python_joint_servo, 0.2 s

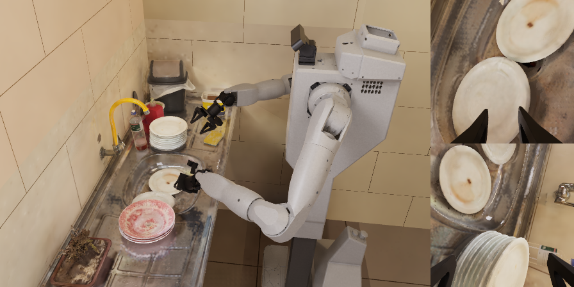R joints -8 -55 25 114 33 3 35, 572 -204 163, 64 54 -55, 48 28 83, 88. L joints 29 51 -57 -103 7 27 13, 602 132 55, 66 -44 -62, -75 -33 -57, 29. Torso joints -161. Base. Head 0 44. Camera 233 1597 1315, 11 -82 -56, -99 -14 0
right.servo_j([-0.144, -0.966, 0.433, 1.983, 0.573, 0.060, 0.613])
right.gripper.move(0.088)
left.servo_j([0.501, 0.890, -1.000, -1.796, 0.123, 0.467, 0.218])
left.gripper.move(0.029)
torso.move(-0.161)
base.move(0.000, 0.000, 0.000)
head.move(0.000, 0.773)

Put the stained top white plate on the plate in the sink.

right.servo_j([-0.122, -1.007, 0.403, 2.007, 0.535, 0.027, 0.645])
right.gripper.move(0.090)
left.servo_j([0.564, 0.849, -1.071, -1.733, 0.014, 0.423, 0.264])
left.gripper.move(0.030)
